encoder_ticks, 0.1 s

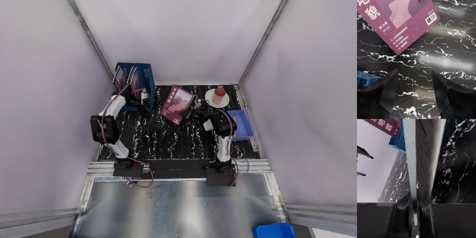R joints 22 117 42 68 -34 50, 379 -26 95, 56 82 -10, 44 -40 -81, 4. L joints 1 96 76 -55 56 68, 341 195 175, 18 -83 -53, -97 -24 5, 57. Camera -189 -31 975, 50 2 -86, 5 -100 1
2293,3382,2521,2827,1665,2622,4,2064,3136,2915,1421,2690,2821,57

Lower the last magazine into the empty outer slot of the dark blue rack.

2293,3336,2520,2889,1624,2556,0,2094,3030,2875,1303,2787,2919,57
